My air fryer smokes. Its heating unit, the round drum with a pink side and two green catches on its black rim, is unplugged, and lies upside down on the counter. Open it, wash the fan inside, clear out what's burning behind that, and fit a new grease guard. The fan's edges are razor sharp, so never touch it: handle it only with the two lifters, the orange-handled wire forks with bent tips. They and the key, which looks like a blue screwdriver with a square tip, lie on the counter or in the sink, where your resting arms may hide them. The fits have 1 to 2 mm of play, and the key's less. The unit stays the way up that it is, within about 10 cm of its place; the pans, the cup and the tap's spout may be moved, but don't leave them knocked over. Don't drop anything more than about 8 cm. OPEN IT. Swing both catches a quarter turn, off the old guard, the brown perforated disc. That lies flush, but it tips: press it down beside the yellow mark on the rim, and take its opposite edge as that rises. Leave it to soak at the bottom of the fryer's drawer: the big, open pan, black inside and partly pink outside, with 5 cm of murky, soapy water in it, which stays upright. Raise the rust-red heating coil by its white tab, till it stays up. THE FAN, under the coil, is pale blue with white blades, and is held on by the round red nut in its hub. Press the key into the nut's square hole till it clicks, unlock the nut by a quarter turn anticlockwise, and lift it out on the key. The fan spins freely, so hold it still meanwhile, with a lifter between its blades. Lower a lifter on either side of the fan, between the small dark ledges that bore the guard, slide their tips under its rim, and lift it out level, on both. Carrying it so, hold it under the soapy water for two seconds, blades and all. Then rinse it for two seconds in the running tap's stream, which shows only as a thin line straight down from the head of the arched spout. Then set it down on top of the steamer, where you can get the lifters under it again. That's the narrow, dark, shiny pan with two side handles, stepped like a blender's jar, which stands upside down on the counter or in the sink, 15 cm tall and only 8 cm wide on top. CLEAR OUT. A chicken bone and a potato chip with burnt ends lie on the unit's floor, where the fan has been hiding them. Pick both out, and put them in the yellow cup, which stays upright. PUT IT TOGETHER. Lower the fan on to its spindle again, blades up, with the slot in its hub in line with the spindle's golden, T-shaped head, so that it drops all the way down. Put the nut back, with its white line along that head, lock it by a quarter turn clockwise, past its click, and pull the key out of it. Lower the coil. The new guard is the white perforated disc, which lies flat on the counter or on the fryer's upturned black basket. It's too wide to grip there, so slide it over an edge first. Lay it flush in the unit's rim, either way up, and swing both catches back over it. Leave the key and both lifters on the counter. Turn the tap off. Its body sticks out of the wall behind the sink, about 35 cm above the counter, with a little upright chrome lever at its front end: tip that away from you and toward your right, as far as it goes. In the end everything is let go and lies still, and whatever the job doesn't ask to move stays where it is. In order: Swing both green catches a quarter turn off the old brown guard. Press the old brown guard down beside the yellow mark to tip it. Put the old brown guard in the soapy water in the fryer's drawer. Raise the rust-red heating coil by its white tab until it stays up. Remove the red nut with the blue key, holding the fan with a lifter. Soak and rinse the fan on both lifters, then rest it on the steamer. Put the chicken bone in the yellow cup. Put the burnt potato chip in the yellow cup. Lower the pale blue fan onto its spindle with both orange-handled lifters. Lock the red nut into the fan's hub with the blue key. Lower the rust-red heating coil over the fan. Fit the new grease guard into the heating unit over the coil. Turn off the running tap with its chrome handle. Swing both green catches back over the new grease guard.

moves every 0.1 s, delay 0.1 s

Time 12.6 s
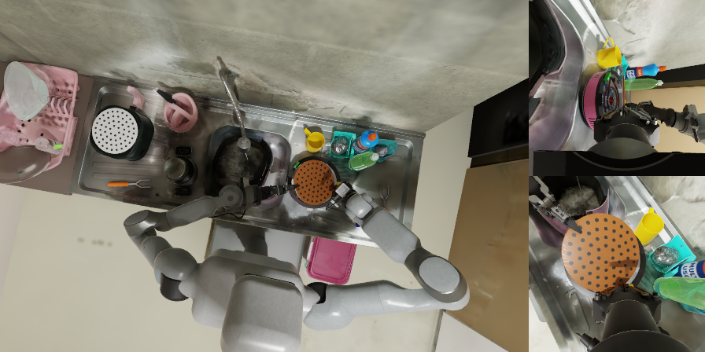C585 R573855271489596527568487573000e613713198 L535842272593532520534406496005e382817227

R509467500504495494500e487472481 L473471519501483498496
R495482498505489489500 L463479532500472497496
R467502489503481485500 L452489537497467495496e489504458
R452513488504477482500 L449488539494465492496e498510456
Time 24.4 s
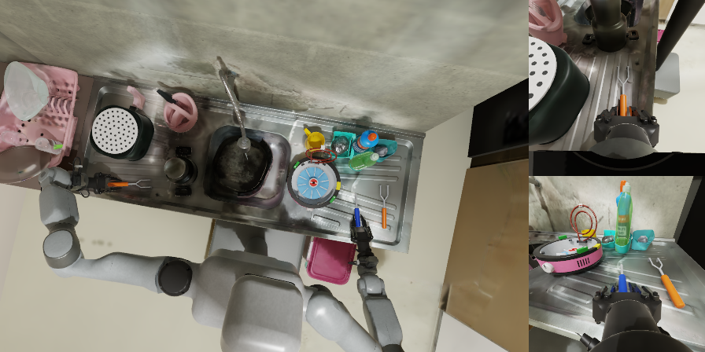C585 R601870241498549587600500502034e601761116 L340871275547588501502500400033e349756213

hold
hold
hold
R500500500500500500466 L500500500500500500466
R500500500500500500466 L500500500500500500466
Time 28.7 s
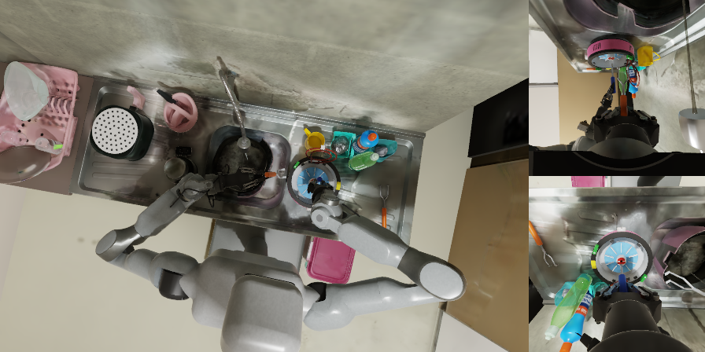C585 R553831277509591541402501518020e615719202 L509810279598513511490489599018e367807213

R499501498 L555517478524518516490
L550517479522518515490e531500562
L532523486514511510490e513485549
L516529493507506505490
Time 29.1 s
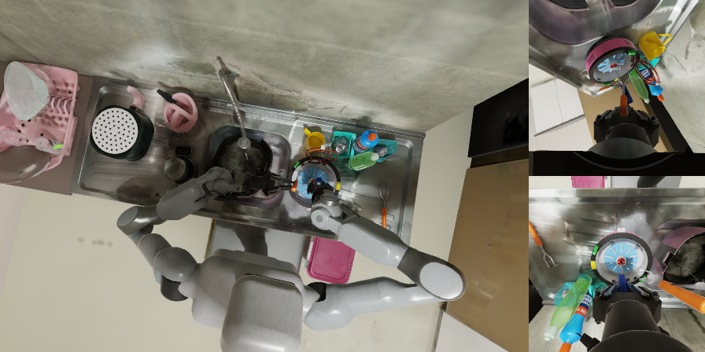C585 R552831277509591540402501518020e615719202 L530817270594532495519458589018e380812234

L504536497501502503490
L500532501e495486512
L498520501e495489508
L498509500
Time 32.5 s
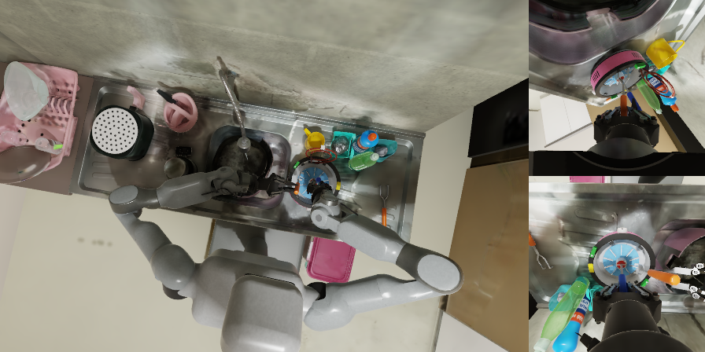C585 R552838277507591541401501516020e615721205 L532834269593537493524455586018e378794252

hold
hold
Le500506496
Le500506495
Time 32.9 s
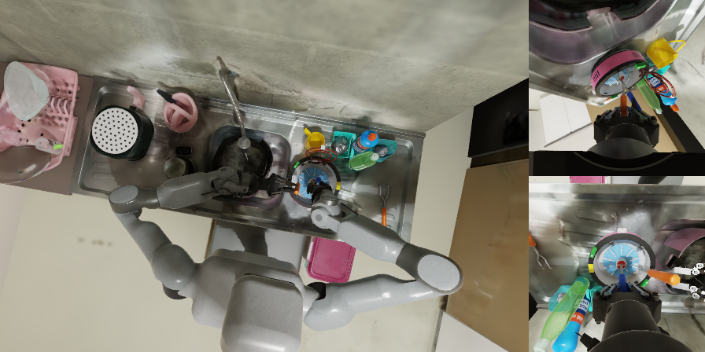C585 R553838277507591541401501516020e615721205 L532834269593537493524456586018e378794252

hold
hold
hold
hold
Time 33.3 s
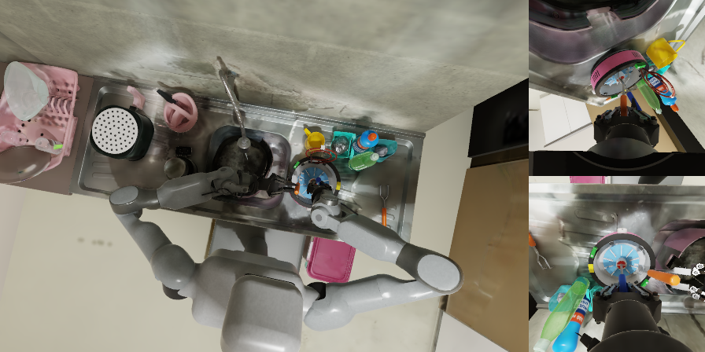C585 R552838277507591541401501516020e615721205 L533834269593536493524456586018e378795251

R500502500
R500504500
R500504500
R500505499
R500506498
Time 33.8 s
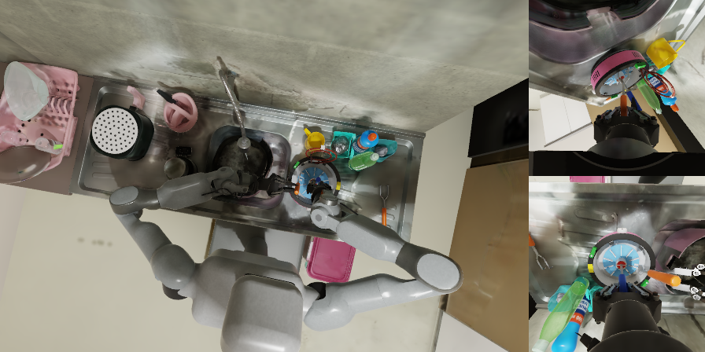C585 R552839277507591541401501516020e615722206 L533834269593536493524456586018e378795251

R500505498
R501504498
R501504498
R500504498
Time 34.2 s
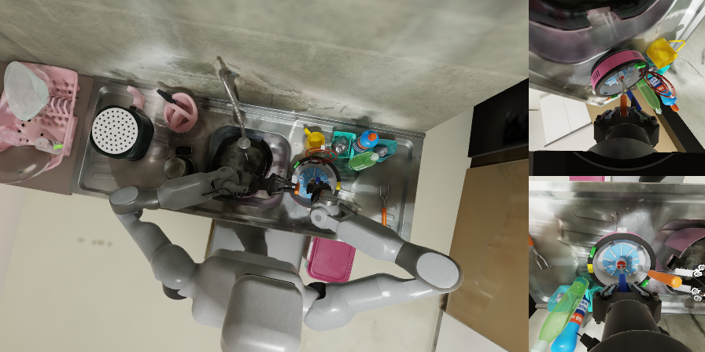C585 R552839277507591541401501516020e615722206 L533834269593536493524456586018e378795251

R500504498
R501504498
R500500500
hold
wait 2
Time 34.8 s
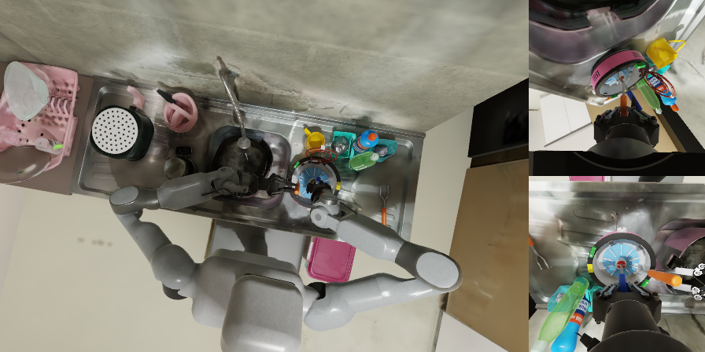C585 R552839278507591541401501516020e615722206 L533834269593536493524456586018e378795251

hold
R499501499501491500490 L500500502500499499490
R499500499501483500490 L501500504
R500500498500479501490 L501501505
R500500499500475502490 L502502506e502490510
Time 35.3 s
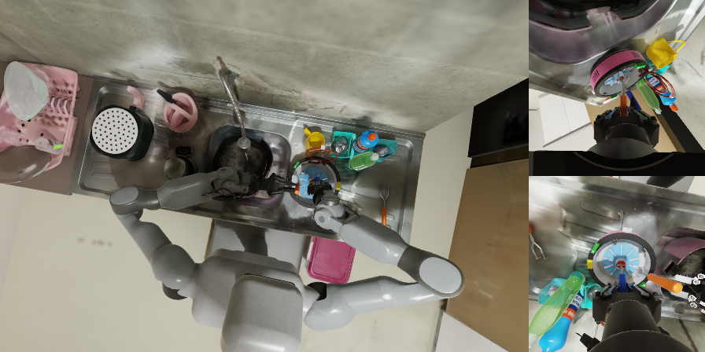C585 R552839278501591542400502498020e617723201 L533834270593536493523456586018e378795251

R501500499500474502490 L501502505e502487512
R501500498500475502490 L499504503
R501500499500475502490 L499504502
R501501499500475502490 L499503502
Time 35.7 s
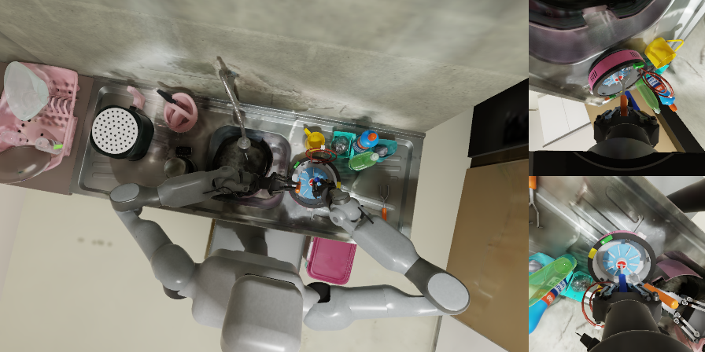C585 R551839277484591539409502459020e621727190 L534834271593535493523455586018e379792254

R500501499500474502490e494483499 L498503501e500489507
R500500499500474502490e488471511 L498503502e500487509
R502501497499473500490 L498503502
R502501497499472499490 L498503504
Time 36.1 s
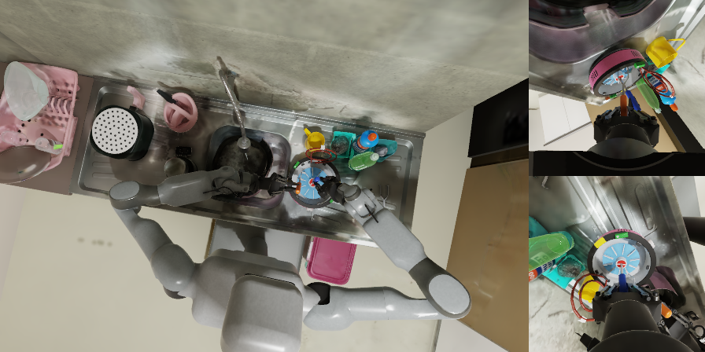C585 R551839277468590530431500427020e620723190 L534834270593535492524455586018e379790256

R502501498499473499490 L498503504
R501501499499474500490 L498504505e501489507
R501501499499476500490 L498504507e501487509
R500502499499478499490 L497505508
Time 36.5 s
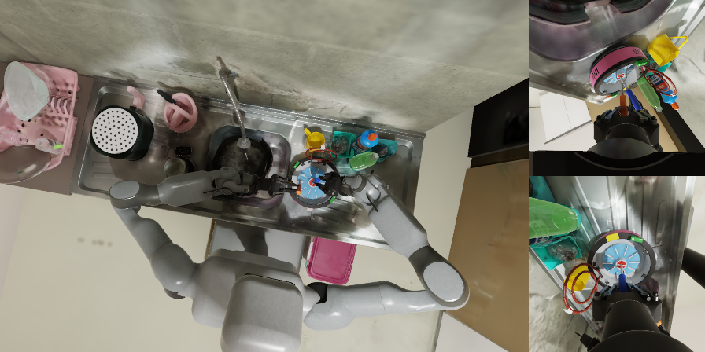C585 R551839276459590515463499407020e615718198 L534833268594534491524456586018e379789256

R500501499499480499490 L496506509
R500501499499481499490 L496506510
R500501499499484500490 L496507510500498502490
R500501499500486500490 L495507511500498502490e500487507
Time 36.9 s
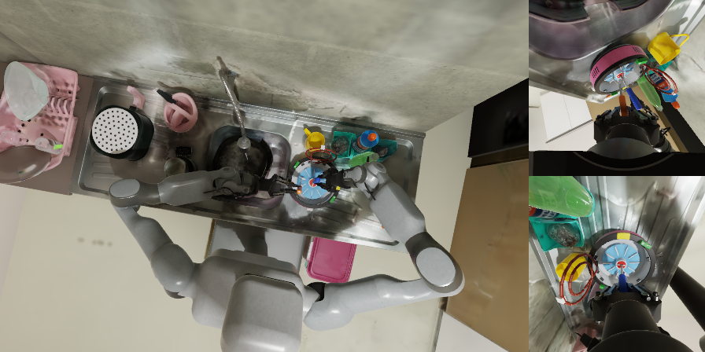C585 R551839276457590503490499400020e612716207 L534832268594534491524456586019e379787258

R500501499500492500490 L495507508e500488507
L496507506
L501499499
L501498498
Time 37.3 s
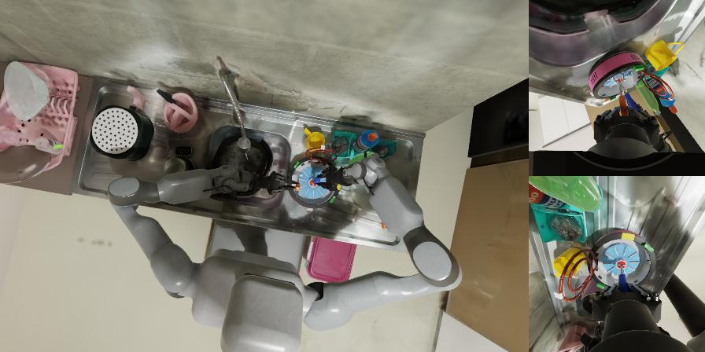C585 R551839276457590499499498400020e610715210 L533835271593536493523456587019e379785259

L501498499
hold
hold
hold
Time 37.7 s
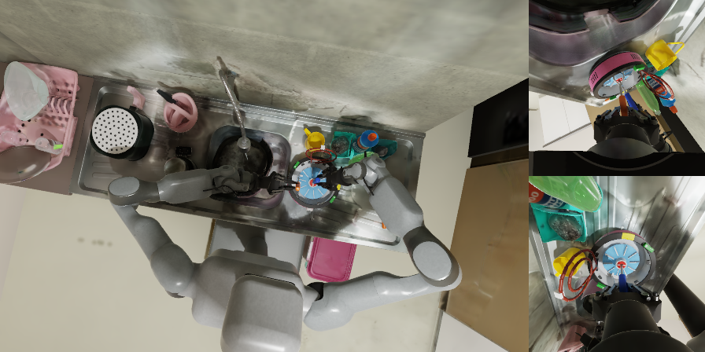C585 R551839276456590499500499400020e610715210 L533835271593536493524456587019e379784259

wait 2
R500501500500494500490 L501499497500496500490
R500501499500487500490 L502498495500492500490
R500501500499494500490 L502496483500488500490
R500501501499503500490 L502494476500484500490
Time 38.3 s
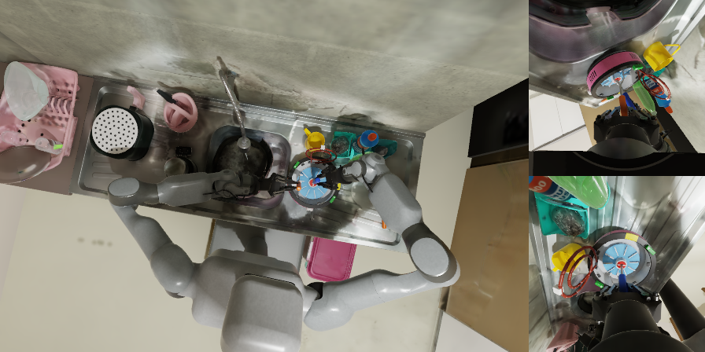C585 R551839276456590495509499400020e609715212 L534834271593536502515455588019e379785258

R500499500500504500490 L502494478499491500490e499500499
R500496499 L501497484e502493506
R500494499
R500493500
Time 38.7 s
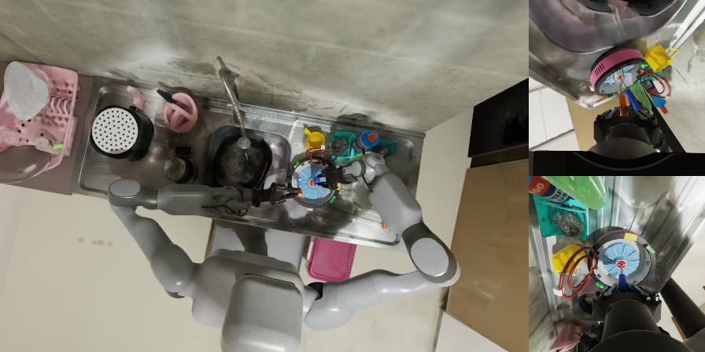C585 R551839276457590496507498400020e609715212 L534832265593536512506456590019e378785258

R500492500
R500491500 Le502492506
R500486501 Le503490508
R500481502
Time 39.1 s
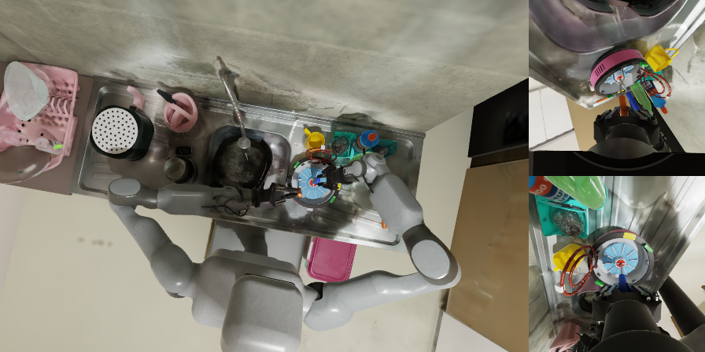C585 R551836275457590495507498400020e609714211 L534832265593536512506456590019e379784259

R500475503
R499472503
R499481504
R499491503 Le502493505
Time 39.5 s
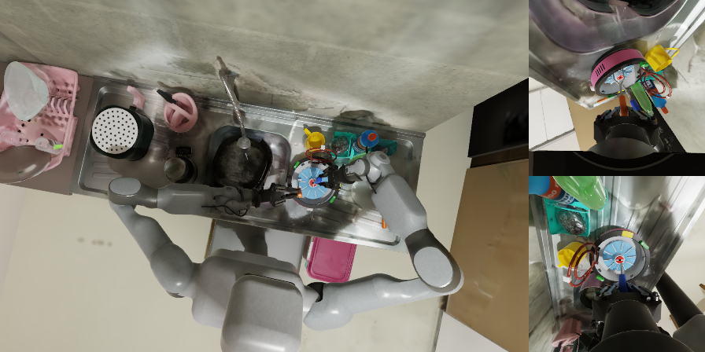C585 R551828275457590495507497400020e609711208 L534832265593536512506456590019e379783259

R500497501 Le502494505
R500497501
R500498501
R500498501
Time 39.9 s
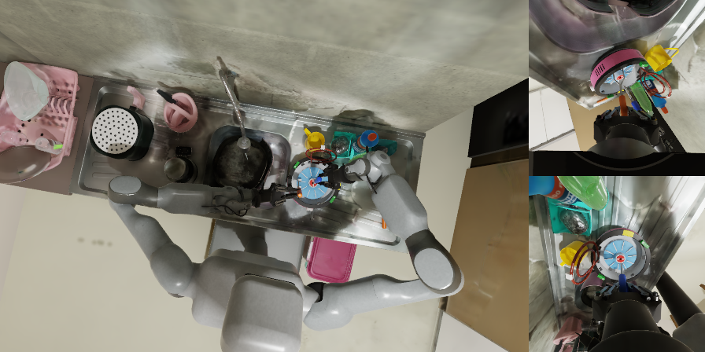C585 R551827275457590495507498400020e609711207 L534832265593536512506456590019e379782260

hold
hold
hold
hold
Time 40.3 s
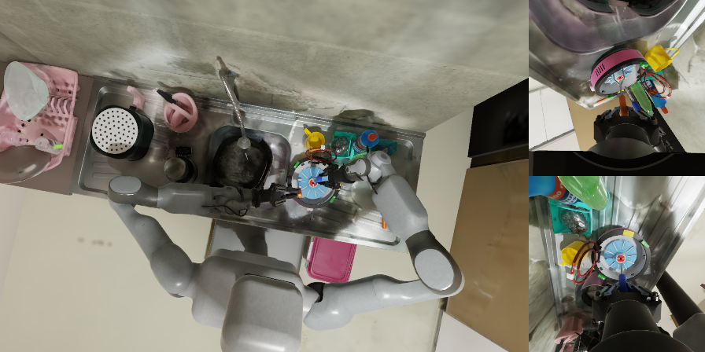C585 R551827276457590496506498400020e609711207 L534832265593536512506456590019e380782260

R500506501 L502500499503495500490
R500513501500502500490 L504501497506490499490
R501518500 L505503488507490499490
R501518499499502501490 L504504488507489499490e518517507
R500512499 L504503490506489499490e522515510
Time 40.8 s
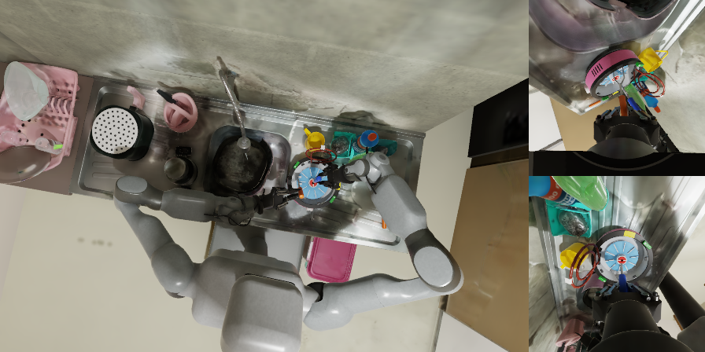C585 R551831276456590497504499400020e609712208 L535832265590533528492448585019e383787261

R501505500 L505504489506491499490
L503503493503495500490
L501504495e506503503
Le502497503
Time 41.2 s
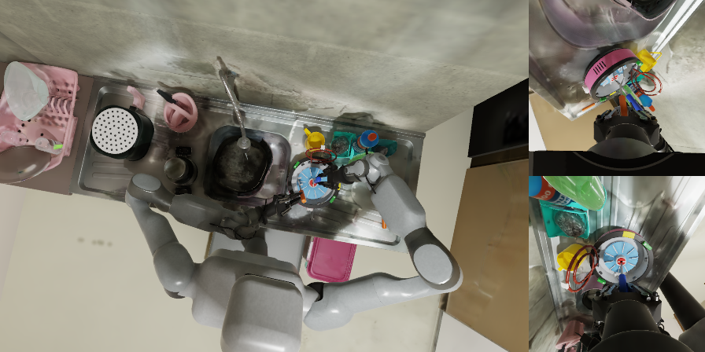C585 R551833276456590497503498400020e609713209 L537833262587530539483443580019e390793263

hold
hold
hold
R500505499
R499510499500498501490
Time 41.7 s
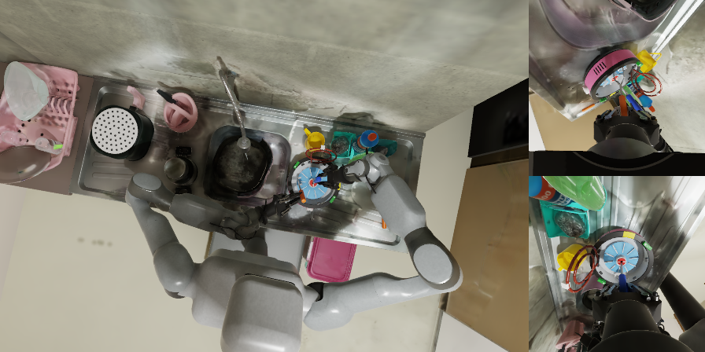C585 R551834276456590497503498400020e609714209 L537833262587530540483443580019e390792264

R500508498
R501504499
R500500501
hold
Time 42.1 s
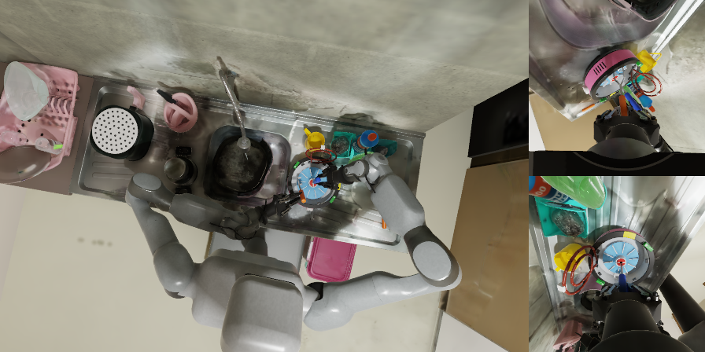C585 R551836276455589496505498400020e610715210 L537833262587530540483443580019e390792264

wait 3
R500501500
R500502500499500499490
R501502500
R501502500499501499490
hold
hold
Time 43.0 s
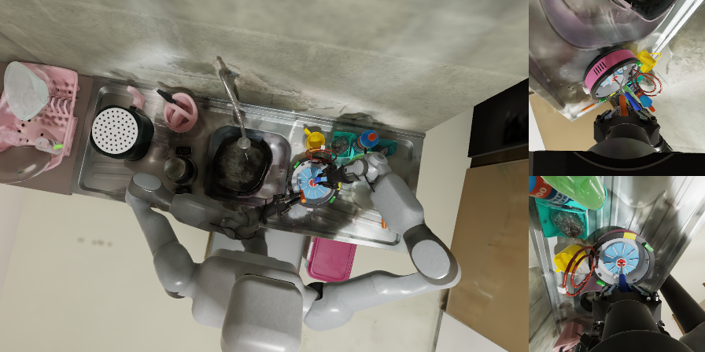C585 R551836276456589495505497400020e609715211 L537833262587530540483443580019e390792264

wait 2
R500502500
R500504500
R500504499
R501504500
R501504500
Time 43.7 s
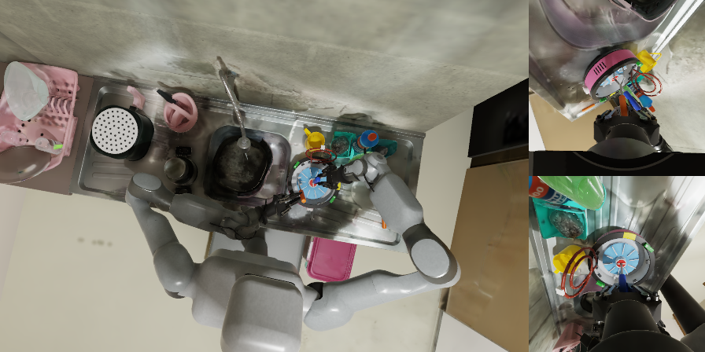C585 R551838276456590495504497400020e609715212 L537833262587530540483443580019e390792264

R501505500
R500505500
R500505500
R501505499
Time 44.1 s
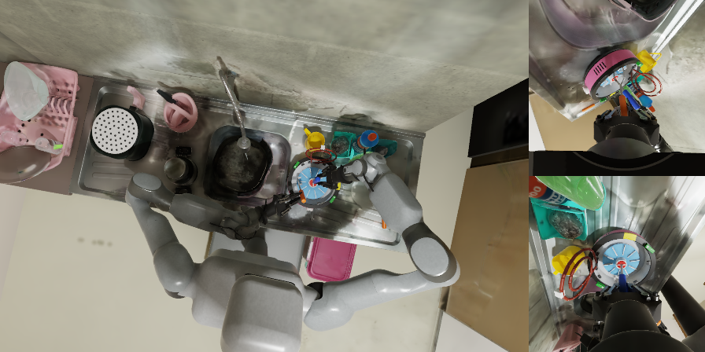C585 R551839276456590495504497400020e609716212 L537833262587530540483443580019e390792264

R501505499
R501505499
R501504499
R501504499
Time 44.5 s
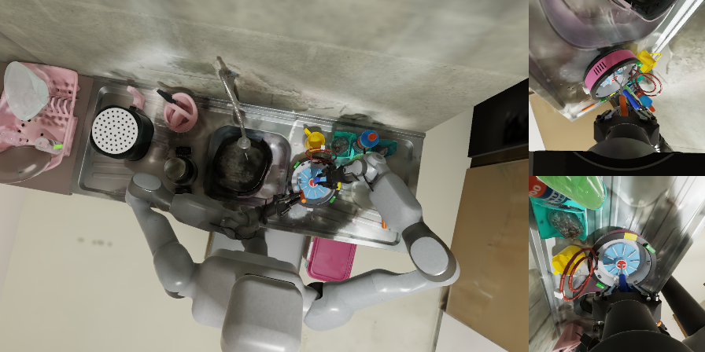C585 R551839276455589495504497400020e609716213 L537833262587530540483443580019e390792264

R501504499
R501504499
R501504499
R501504499
R501504499
R501502499500499499490 L499500500500501500490
R501501499500498499490 L499501500500502500490
R501501499500495499490 L498501501500504500490e501480511
R501501499500493500490 L498502501500506501490e501473515
R501501499500491500490 L497502503501509501490
